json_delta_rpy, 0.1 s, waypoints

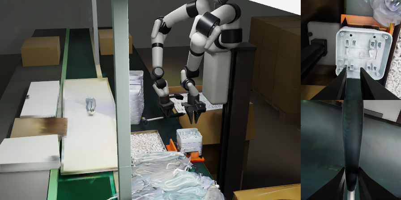R 211 -117 66, -17 -4 -99, -23 97 0, 17. L 160 200 174, 0 14 -99, 100 5 0, 19. Camera 679 1745 944, -18 -91 -38, -98 20 0

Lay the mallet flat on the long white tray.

{"right": {"position": {"x": 40.1, "y": 25.8, "z": 21.7}, "rotation": {"roll": 0.3, "pitch": -0.3, "yaw": -4.9}, "grip": 0.00}, "left": {"position": {"x": 0.4, "y": 0.6, "z": -0.7}, "rotation": {"roll": 0.5, "pitch": 0.1, "yaw": -0.3}, "grip": 0.23}}
